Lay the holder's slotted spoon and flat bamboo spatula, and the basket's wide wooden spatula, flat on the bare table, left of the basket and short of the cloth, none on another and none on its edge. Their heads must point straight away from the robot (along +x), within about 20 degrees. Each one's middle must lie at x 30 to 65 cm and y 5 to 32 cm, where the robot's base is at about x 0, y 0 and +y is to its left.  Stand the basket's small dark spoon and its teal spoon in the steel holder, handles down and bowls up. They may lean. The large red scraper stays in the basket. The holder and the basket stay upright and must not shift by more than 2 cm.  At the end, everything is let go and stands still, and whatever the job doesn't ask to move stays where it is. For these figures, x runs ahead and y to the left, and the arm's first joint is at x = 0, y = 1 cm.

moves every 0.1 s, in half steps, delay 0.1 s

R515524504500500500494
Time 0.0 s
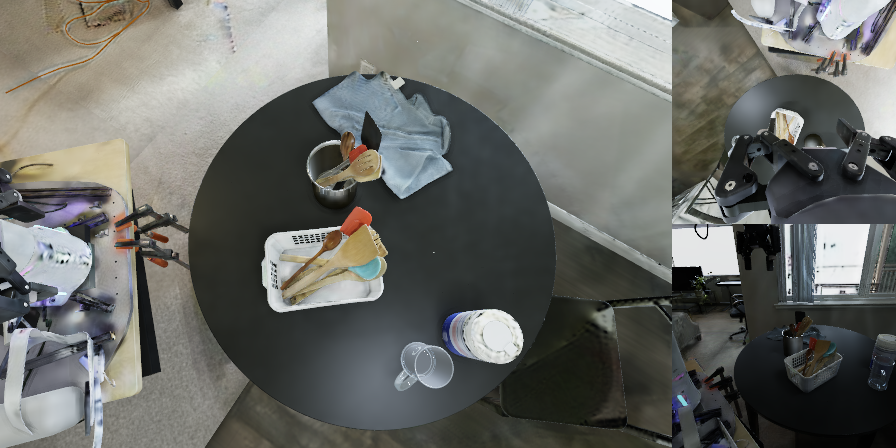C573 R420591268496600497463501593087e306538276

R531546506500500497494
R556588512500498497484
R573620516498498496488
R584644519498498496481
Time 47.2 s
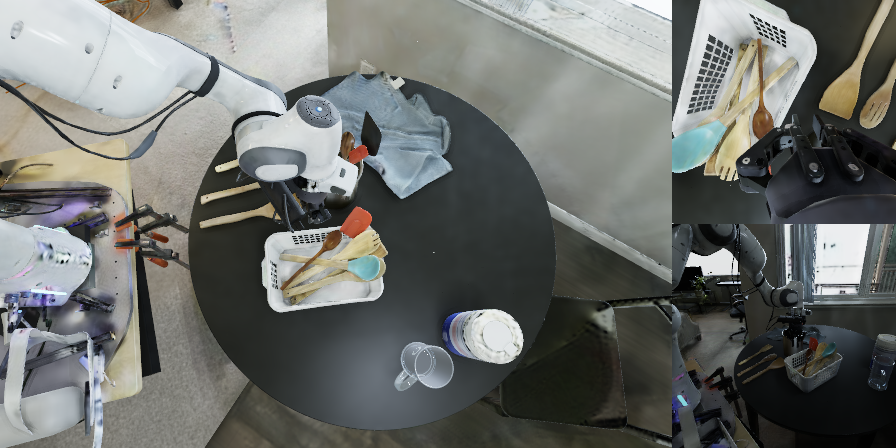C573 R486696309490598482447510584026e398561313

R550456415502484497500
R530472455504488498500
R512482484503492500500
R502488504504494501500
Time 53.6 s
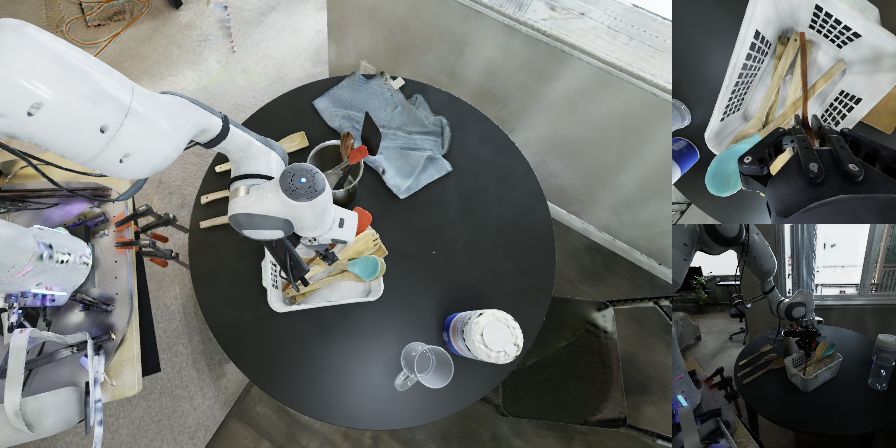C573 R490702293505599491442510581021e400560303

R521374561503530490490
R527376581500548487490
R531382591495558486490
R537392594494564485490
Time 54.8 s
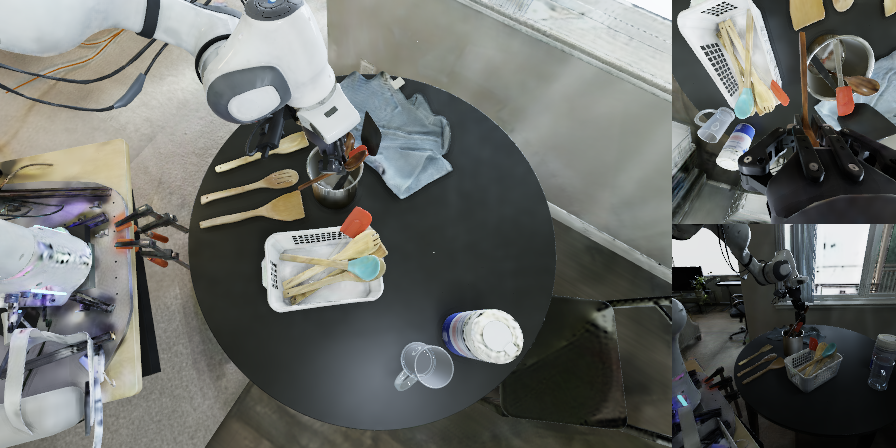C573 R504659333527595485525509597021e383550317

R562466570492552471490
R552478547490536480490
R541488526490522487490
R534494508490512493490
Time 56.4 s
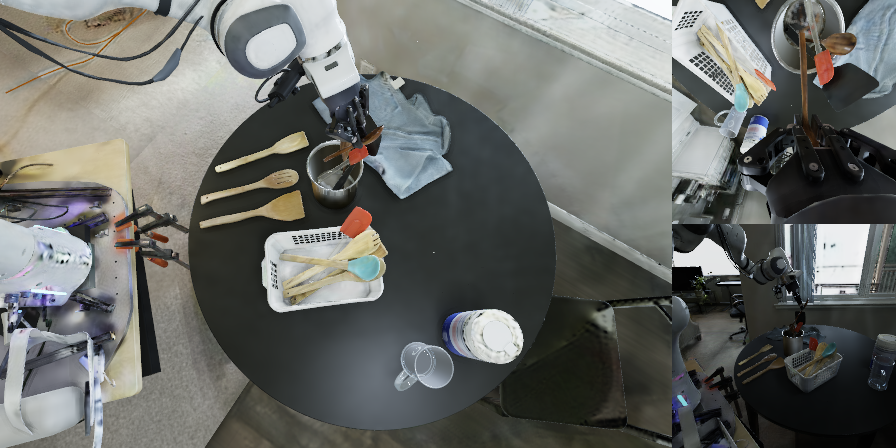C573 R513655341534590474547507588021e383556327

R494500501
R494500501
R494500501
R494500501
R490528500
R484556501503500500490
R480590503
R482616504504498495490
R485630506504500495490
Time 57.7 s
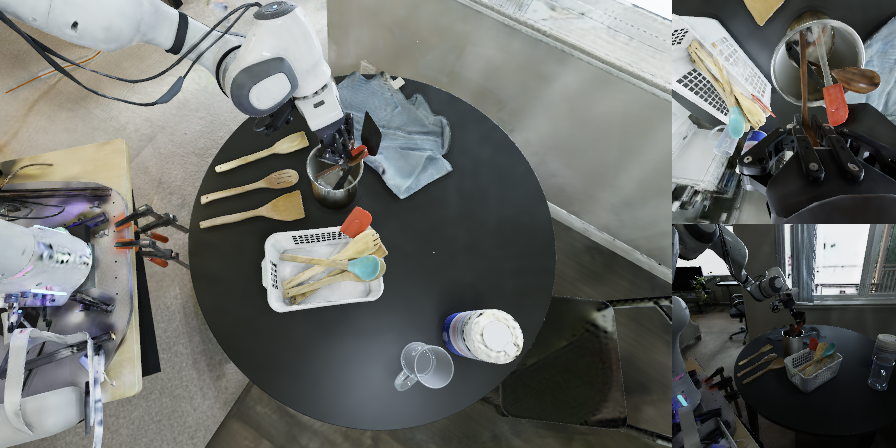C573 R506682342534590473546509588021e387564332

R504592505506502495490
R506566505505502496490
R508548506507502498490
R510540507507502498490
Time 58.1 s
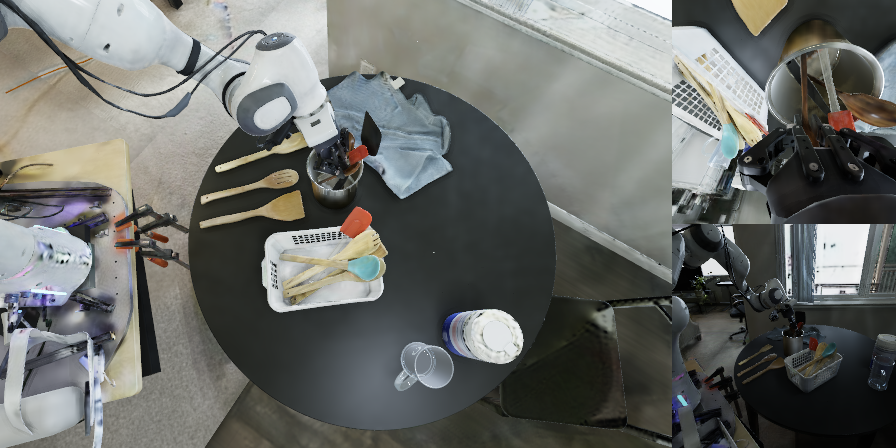C573 R504694342534590473545509589020e389570335

R511538506508504496490
R514530505507504498490
R514524505505504496490
R515516507505502496490
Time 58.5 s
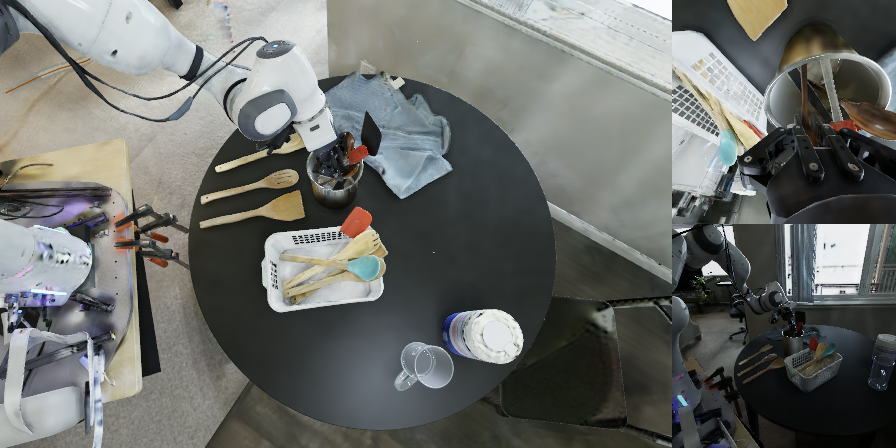C573 R504697342534590473546509588020e390572336

R515512507505502496490
R515512507506502495490
R515512507505502496490
R514512505505502496490
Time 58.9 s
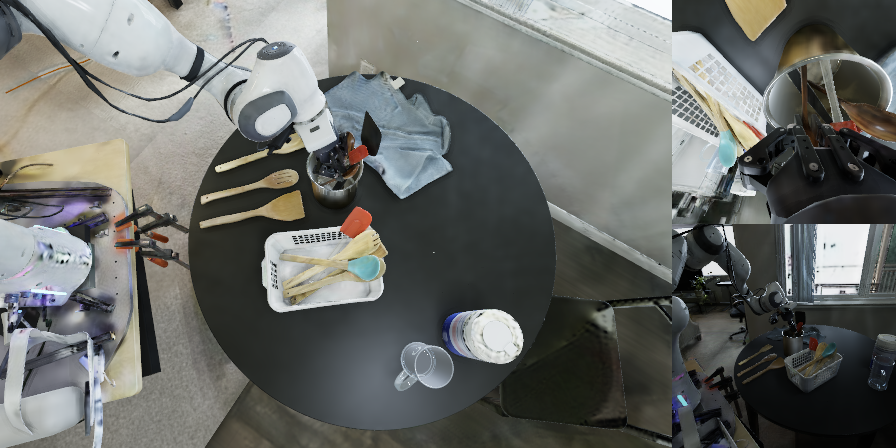C573 R504697342535590474546507588020e391572336

R510508503
R508504503
hold
hold
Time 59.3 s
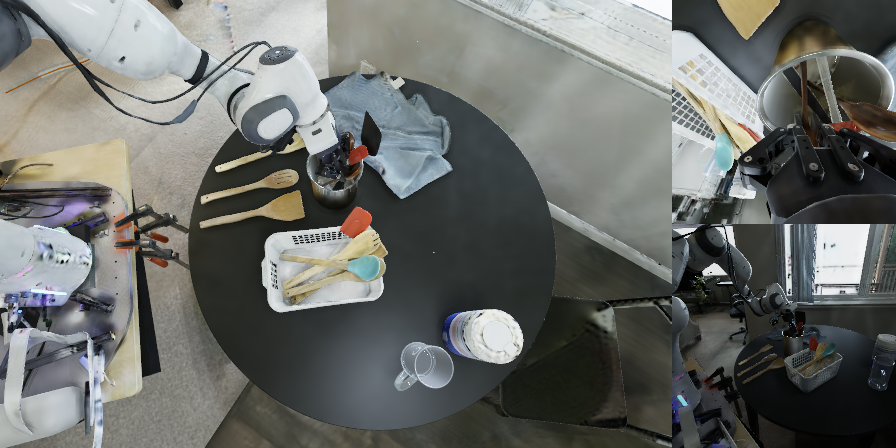C573 R506699343536590476547505588020e391574336

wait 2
R497500498
R497500498
R497500498
R497500498
R497500498
R497500498
R497500498499500502514
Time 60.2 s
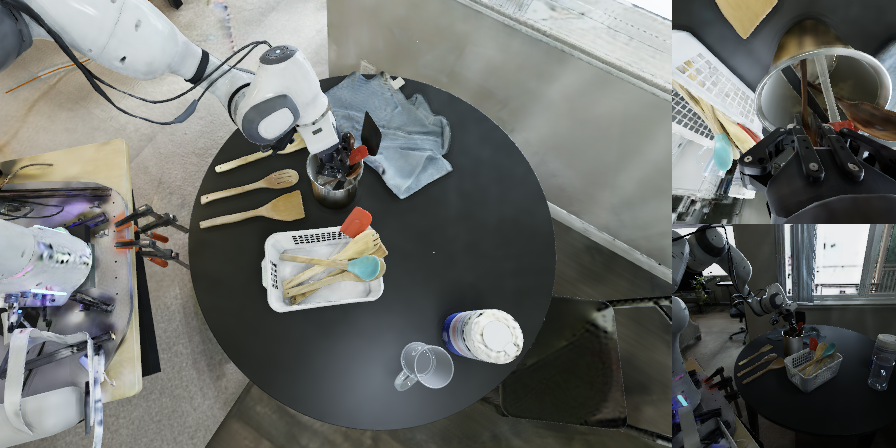C573 R506699343536590476547505588020e392574336

R497500498499500502511
R497500498499500502511
R497500498
R497500498
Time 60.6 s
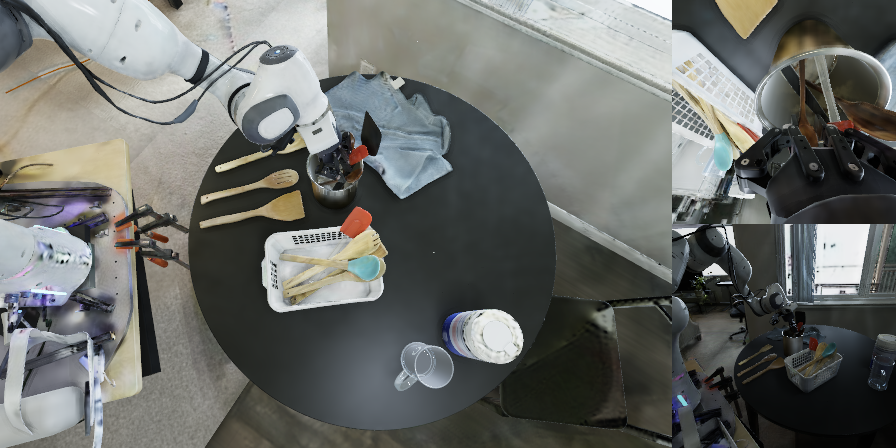C573 R506699343536590476547505588030e392574336

R497500498
hold
hold
hold
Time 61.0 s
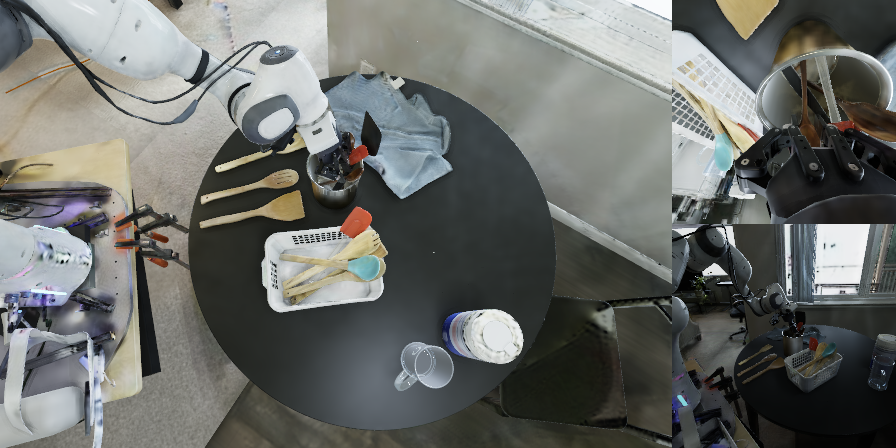C573 R506699343535590475547506588030e391573336

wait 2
R490470507
R479444514
R476408499504496505519
R471378478506494509519
R484382422510488520540
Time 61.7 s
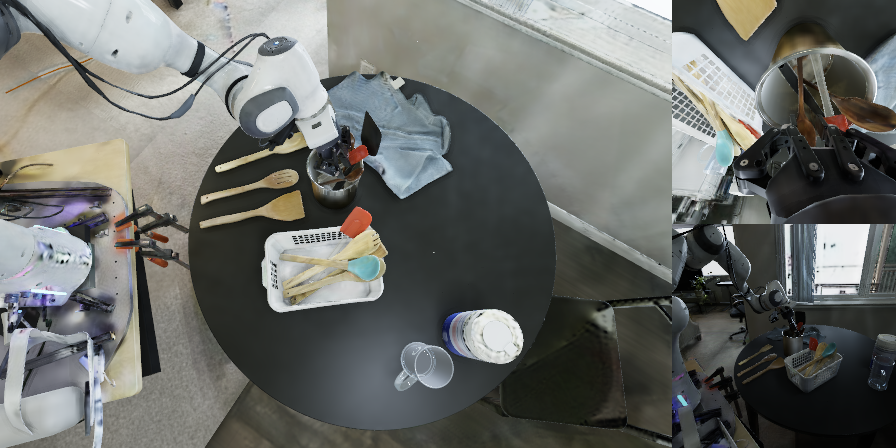C573 R505691344534591477546505588043e390568332

R497396375515484529532
R513436339523480535523
R524468327526478538514
R528492328526476538500
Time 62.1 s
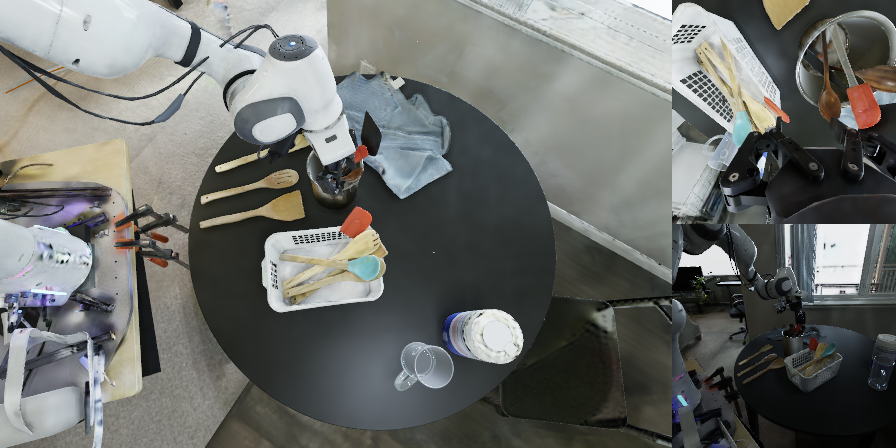C573 R507679322520597486539505592076e393559317

R537506340526474538500
R543512352528474536500
R552518356526476535500
R555524378523480530500
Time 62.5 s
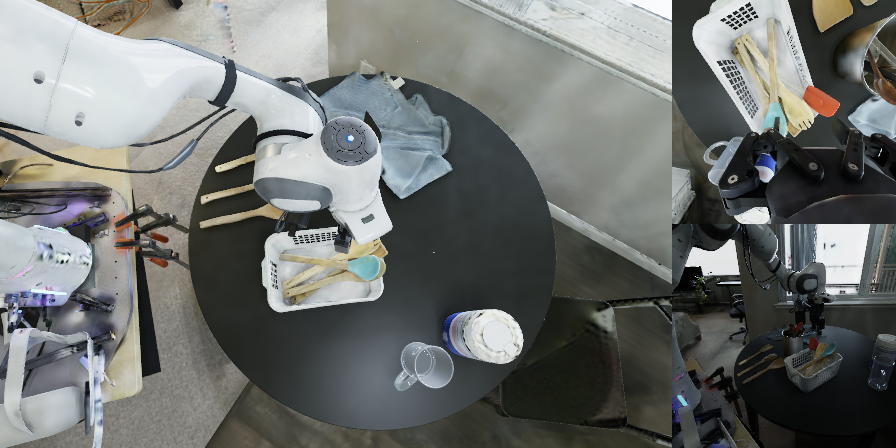C573 R509677295500600500527500596076e402561299

R555530401517484523500
R547530448512488514500
R539528485505492506500
R530524507
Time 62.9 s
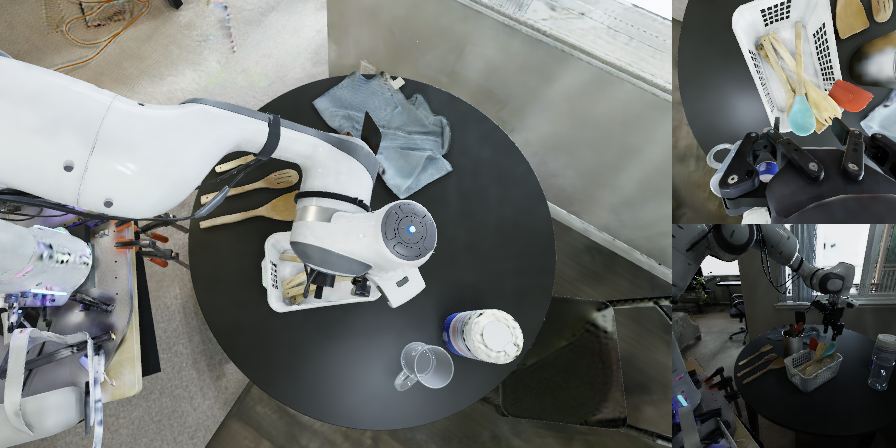C573 R513679281490599508521495598076e409569290

R521518516
R516512509
R513510503
R510510500
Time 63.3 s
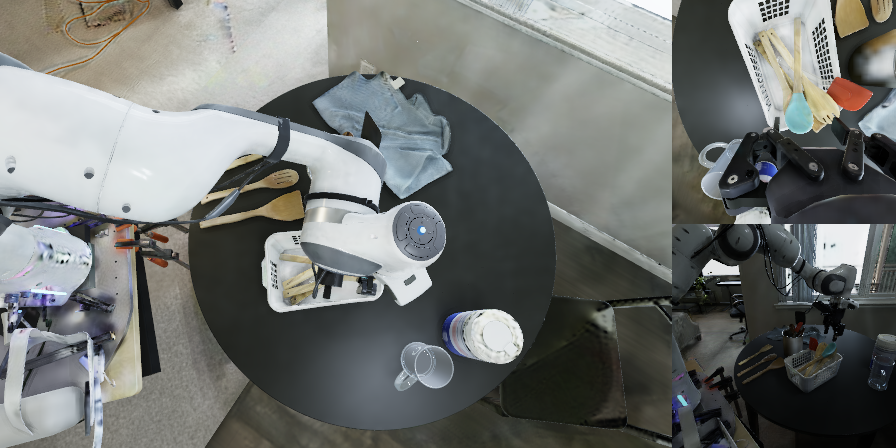C573 R515680283489599508519494598076e411572290

R507510498
R502506497
R501502496
R500498497
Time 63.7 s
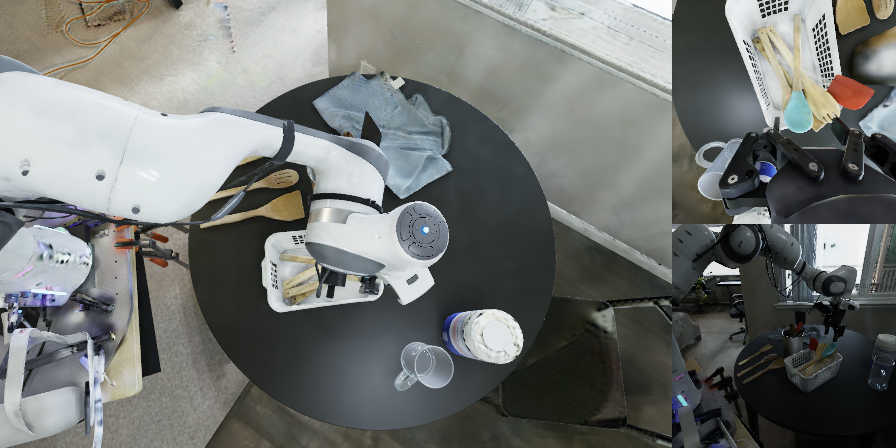C573 R516681283489599508519494598076e412573290

R500496497
R497496500
hold
R496500502
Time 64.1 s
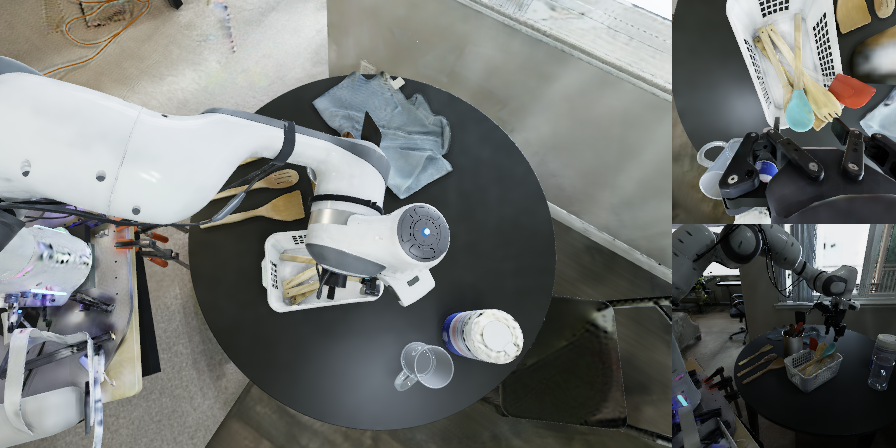C573 R516681282490599508520495598076e412573290

R496500502
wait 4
R500522500
R504544501
R512568501502500501500
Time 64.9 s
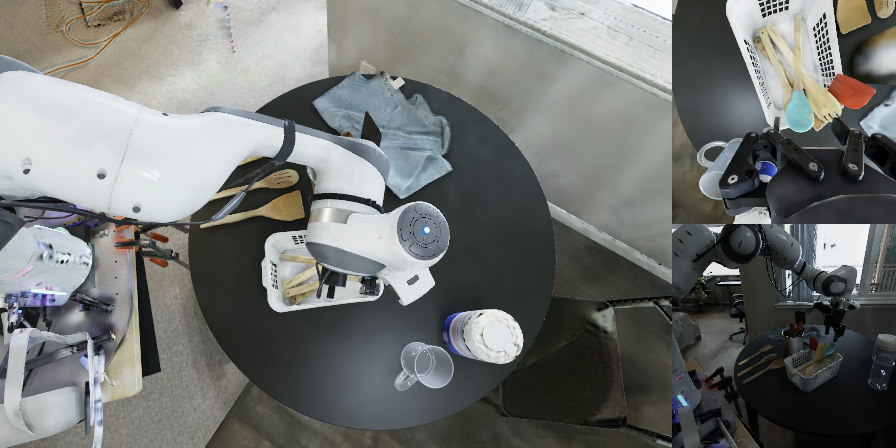C573 R515682283489599508520495598076e412575290

R519584502
R529580502
R534570501
R536554502502500494500
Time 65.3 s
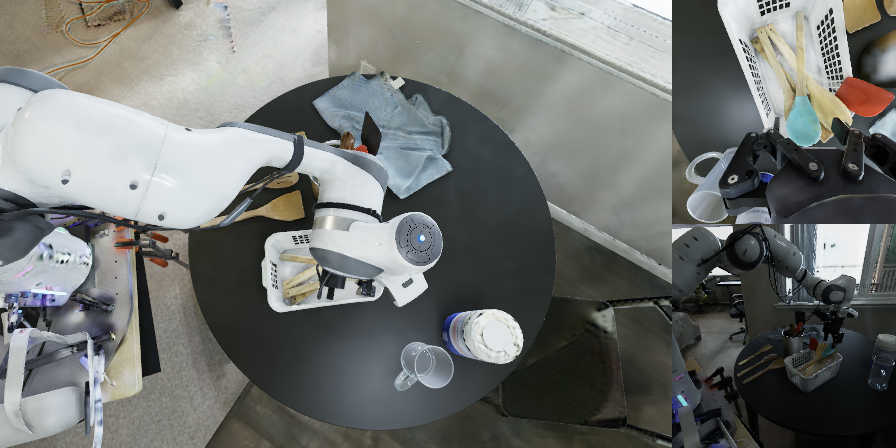C573 R515693283486599507520496598076e415580290

R534540501503500492500
R532524501503500492500
R528514499502500494500
R526506499504500495500
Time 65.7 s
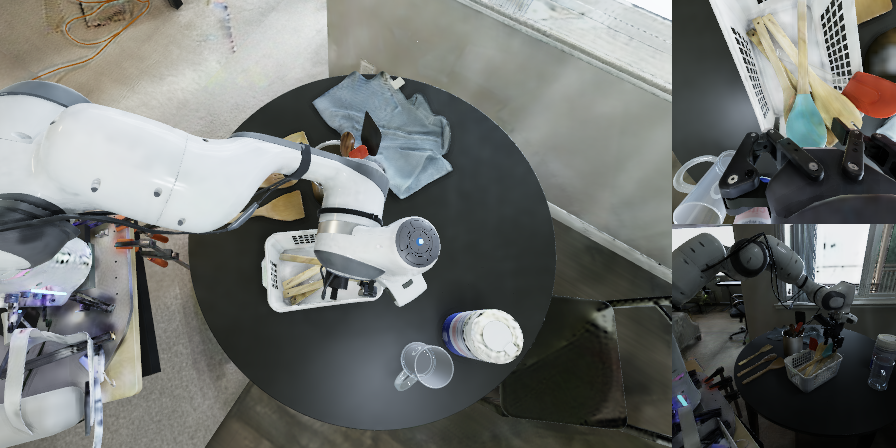C573 R516698283487599507520496598076e416584291

R523504500504500495500
R520504497
R517506498
R516506499
